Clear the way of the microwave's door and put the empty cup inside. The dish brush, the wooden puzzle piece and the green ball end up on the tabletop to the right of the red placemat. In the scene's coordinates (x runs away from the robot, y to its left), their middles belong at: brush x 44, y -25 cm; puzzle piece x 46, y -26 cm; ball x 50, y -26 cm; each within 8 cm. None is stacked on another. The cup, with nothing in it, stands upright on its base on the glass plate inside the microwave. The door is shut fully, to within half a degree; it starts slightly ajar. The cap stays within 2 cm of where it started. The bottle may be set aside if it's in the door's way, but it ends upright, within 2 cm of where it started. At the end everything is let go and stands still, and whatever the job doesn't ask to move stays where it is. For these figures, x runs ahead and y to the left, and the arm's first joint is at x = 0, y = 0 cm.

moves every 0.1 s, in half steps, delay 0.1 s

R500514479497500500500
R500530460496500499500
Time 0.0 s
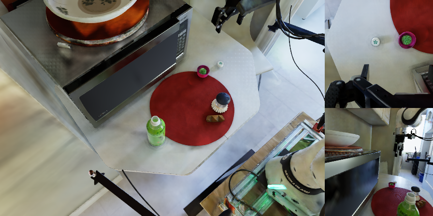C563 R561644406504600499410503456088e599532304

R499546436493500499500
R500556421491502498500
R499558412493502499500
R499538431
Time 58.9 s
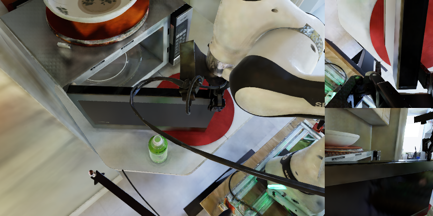C563 R536635324502600501505499600056e628534258

R496498489
R497498495
hold
hold
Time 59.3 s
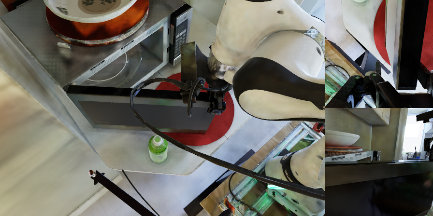C563 R535635323500600500505500600056e630534257

R499502504
R499502504
R497502503
R497502503
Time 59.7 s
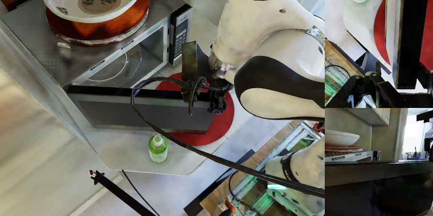C563 R536635323500600500505500600056e630534257

R497502503
R497502503
R497502503
R496478505
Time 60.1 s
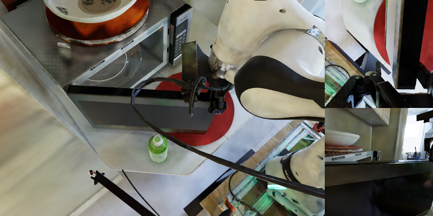C563 R535635323500600500504500600056e630534257

R498452506
R494438532498496506500
R493432554494494510500
R494436571491492513500
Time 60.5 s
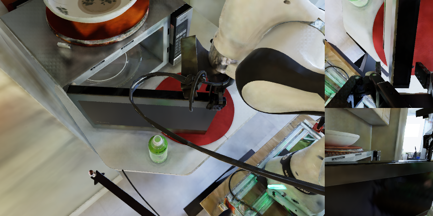C563 R533628328494600500502500600056e630534258

R497450584488490514500
R493464591487488515500
R487474595487486515500
R486484578490490512500
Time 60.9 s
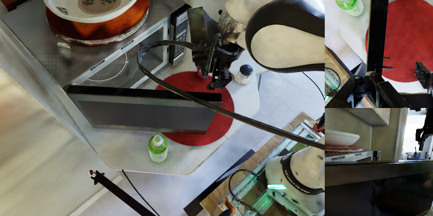C563 R533623338485599495496504600056e630533262

R482486582491492513500
R480488585491492516500
R479486598492490519500
R485490582494492513500
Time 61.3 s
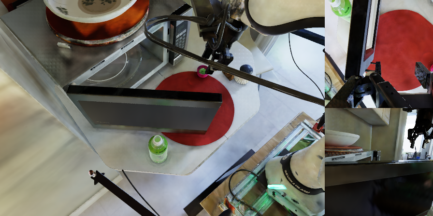C563 R531620351474596490490508599056e625530269

R485498588494496516500
R484504589494500519500
R486508599496502523500
R491508582496502517500
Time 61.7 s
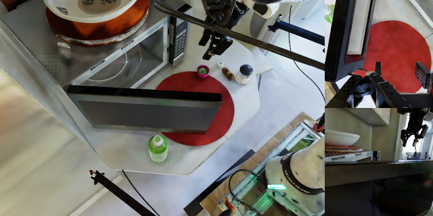C563 R530620361465593488488508599056e622529275

R493520581496508520500
R495530583496514523500
R498536580496518523500
R505550578495524525500
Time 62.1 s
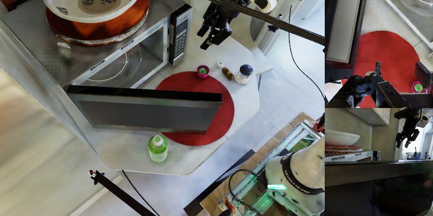C563 R530624375450586490494509599056e617528283

R508562573495528527500
R507554553496524520500
R512564544494526519500
R511570539492530522500
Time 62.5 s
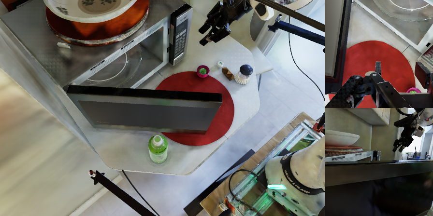C563 R531631383440580495506510599056e614528288

R506554526493524518500
R513566525493526518500
R513570525490530521500
R508554518493524518500
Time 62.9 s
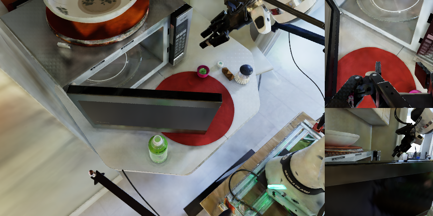C563 R533640387430571502519516597056e610529293

R514566517493524518505
R517572520492528519505
R513560516493524518500
R517570514494522516500
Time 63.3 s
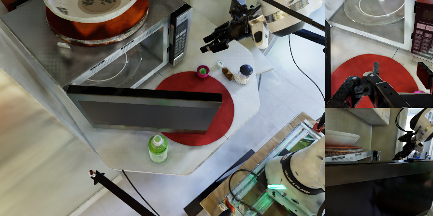C563 R537650390424564511532522592061e606530298

R517574514496522520500
R515570516496522523500
R523578517500522521508
R527582518504522520508
